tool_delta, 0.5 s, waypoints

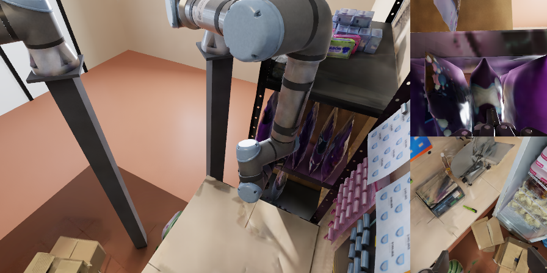R -483 -25 387, 13 89 -43, -96 1 -27, 88. L 287 710 663, 47 25 84, -87 0 49, 1. Camera 1064, 0 69 72, 100 0 0

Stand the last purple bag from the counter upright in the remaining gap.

L505497423500502500514
